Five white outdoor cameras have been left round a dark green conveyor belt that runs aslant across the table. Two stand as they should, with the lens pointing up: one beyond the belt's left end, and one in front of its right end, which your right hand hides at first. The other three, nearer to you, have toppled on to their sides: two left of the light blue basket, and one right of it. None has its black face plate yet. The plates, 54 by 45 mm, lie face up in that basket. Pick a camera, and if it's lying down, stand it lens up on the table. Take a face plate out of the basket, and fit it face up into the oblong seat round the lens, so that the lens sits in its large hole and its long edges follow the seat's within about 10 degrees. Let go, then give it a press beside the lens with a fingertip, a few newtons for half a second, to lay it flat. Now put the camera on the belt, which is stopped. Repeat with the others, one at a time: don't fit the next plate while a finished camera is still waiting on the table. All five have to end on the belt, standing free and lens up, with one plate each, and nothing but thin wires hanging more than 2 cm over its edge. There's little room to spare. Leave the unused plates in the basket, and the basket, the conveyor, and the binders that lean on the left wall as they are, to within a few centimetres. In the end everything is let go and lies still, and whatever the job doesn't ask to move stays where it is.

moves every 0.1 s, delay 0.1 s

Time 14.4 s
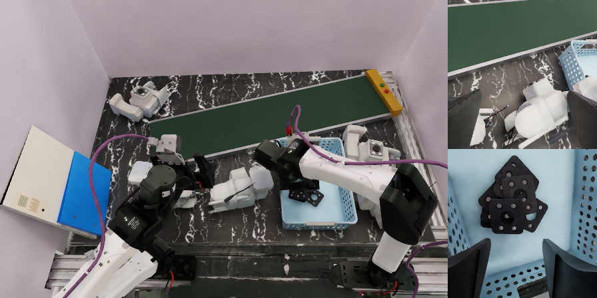C558 R547722353535584542594468485057 L473685355532528591592468477092

R512500496506516509500
R516500494508519511500
R519500495509522512500
R518499497511524514500
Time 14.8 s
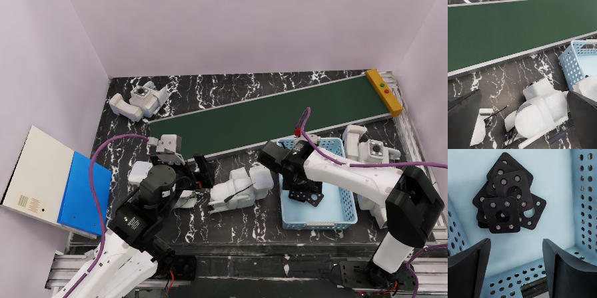C558 R550722351536584541593473473057 L473685355532528591592468477092

R516501498511525514500
R516503497511525514500
R514506498510523513500
R512508498508520511500
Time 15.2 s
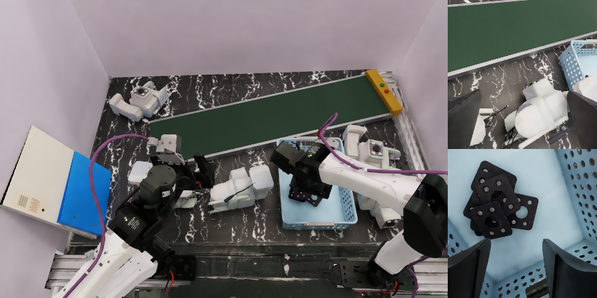C558 R555721350536584541586487452057 L473685355532528591592468477092

R508508499506515509500
R505509500505511507500
R504510500504508506500
R504510500504507505500
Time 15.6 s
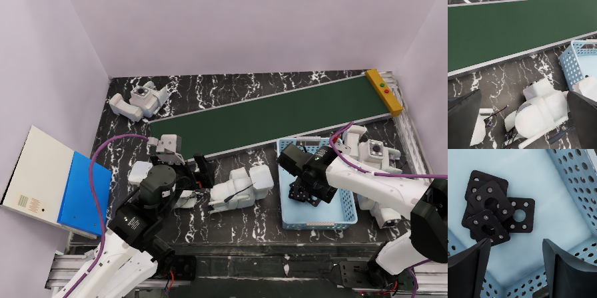C558 R557723350536584541580495440057 L473685355532528591592468477092

R504510500503505505500
R503510501502504504500
R503508501502503503500
R502506501501502503500
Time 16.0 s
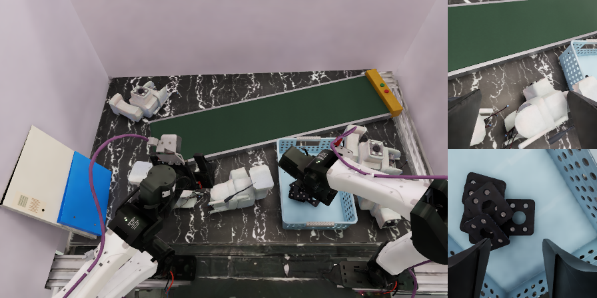C558 R558725350536584541577498437057 L473685355532528591592468477092

R503505500
R503504499
R504504498
R504504498
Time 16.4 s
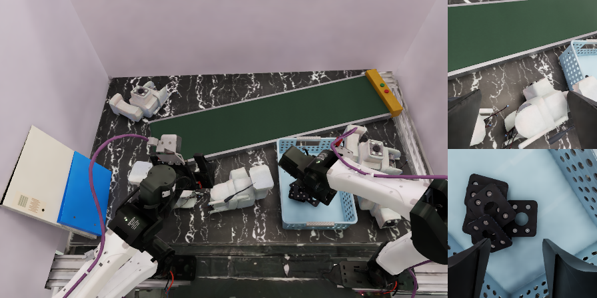C558 R557726350535584542577499436057 L473685355532528591592468477092

R503503498
hold
hold
R498501499
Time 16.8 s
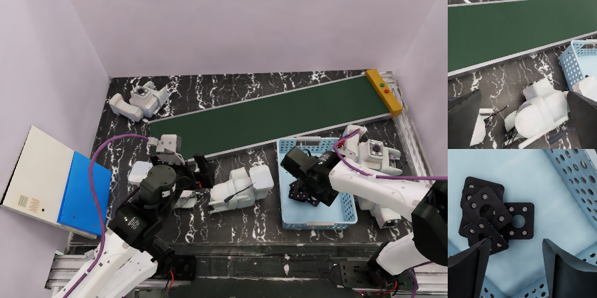C558 R559726350535584542576500435057 L473685355532528591592468477092

R499501499
hold
hold
hold
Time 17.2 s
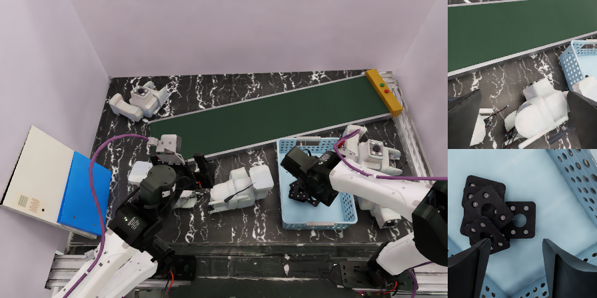C558 R558726350535584542576501435057 L473685355532528591592468477092

R499499500499498499500
R498498500499497498500
R495495500497493496500
R492493501496489494500
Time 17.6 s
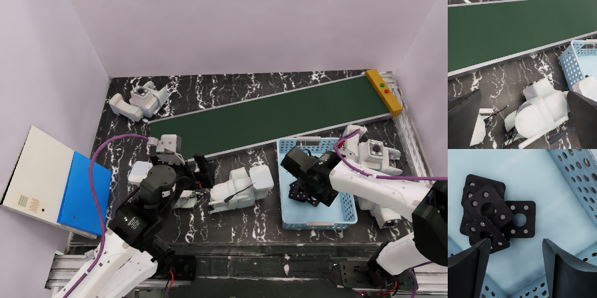C558 R558726350534584541577500436057 L473685355532528591592468477092

R488489502494484491500
R485487502492480489500
R484487499490477486500
R485486498489475485500
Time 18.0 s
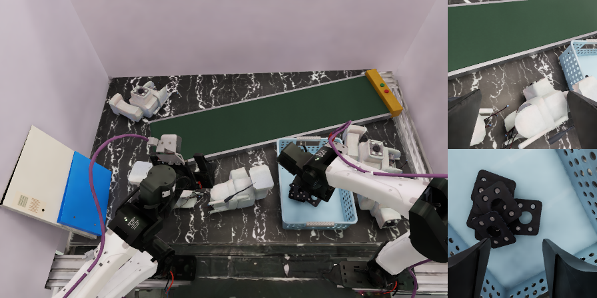C558 R555724351533584543584495445057 L473685355532528591592468477092

R487487497488475484500
R488487497488475484500
R490492497489477485500
R491496497490479486500
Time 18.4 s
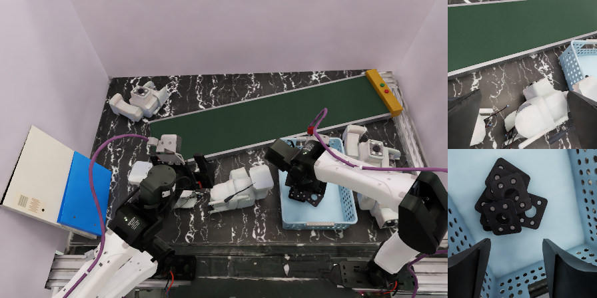C558 R550720352533584542592481466057 L473685355532528591592468477092

R495499496493485489500
R496502497494488491500
R496503498496490493500
R496505499497493494500
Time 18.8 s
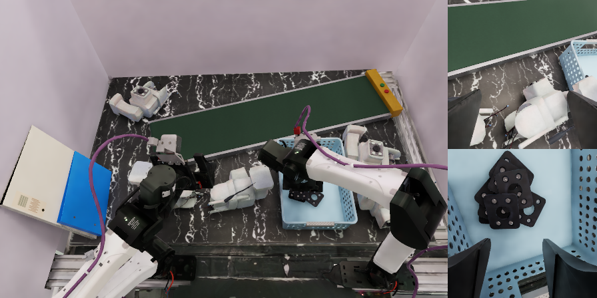C558 R549720351534584541594472480057 L473685355532528591592468477092

R495507500498494496500
R495505500499496497500
R496504501500497497500
R496503500500498497500
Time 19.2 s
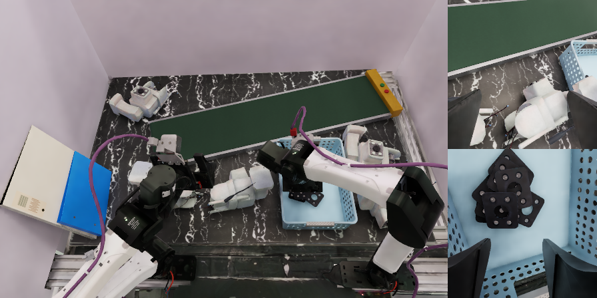C558 R549721351535584541594469484057 L473685355532528591592468477092

R496503500500498498500
R496503500500498498500
R496503500500498498500
R497502501500498498500
R498501502
R499498503
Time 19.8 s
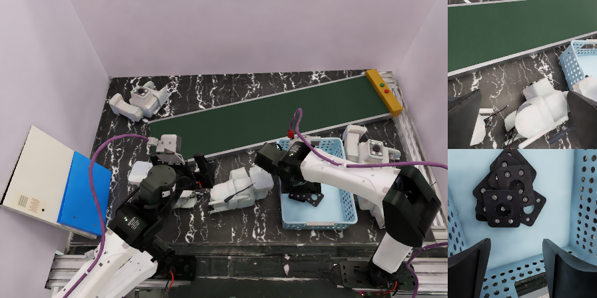C558 R548723350536584540593467486057 L473685355532528591592468477092

R499497503
R499497503
R500497503
R500498502
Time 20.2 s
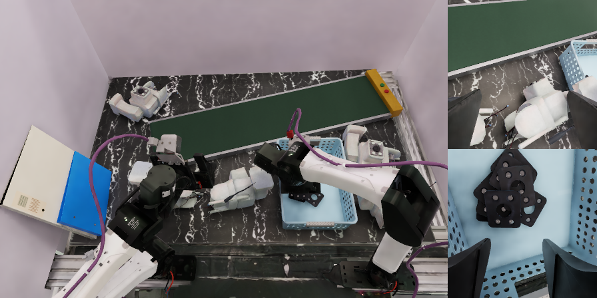C558 R548722350536584540593467486057 L473685355532528591592468477092

R500498501
hold
hold
hold
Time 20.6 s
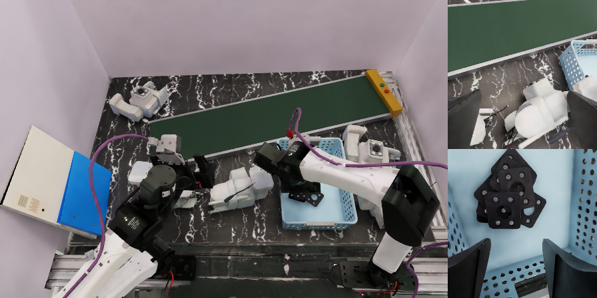C558 R548722351536584541593467486057 L473685355532528591592468477092

hold
R505498502
R509497504499500502500
R520493510498501504521
R530489514498501507521
R540485517497502510516
R542486515495501511500
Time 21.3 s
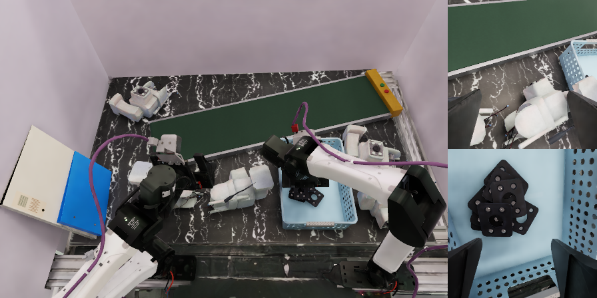C558 R553719355535584541594469485076 L473686355532528591592468477092

R536489512494499511500
R533493511493498511500
R532494511492497512500
R533493512493497513500
